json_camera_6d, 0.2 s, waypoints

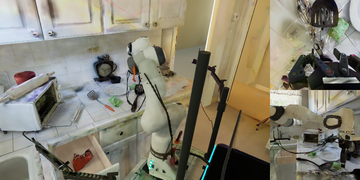R 75 -113 1561, 2 88 47, -98 -8 20, 69. Camera 721, 0 -88 -47
{"arm": {"position": [0.075, -0.113, 1.561], "rotation": [-0.212, 0.461, -0.861, -0.977, -0.085, 0.195], "gripper": 0.069}}

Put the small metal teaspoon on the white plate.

{"arm": {"position": [0.066, -0.092, 1.552], "rotation": [-0.271, 0.451, -0.851, -0.957, -0.032, 0.288], "gripper": 0.028}}
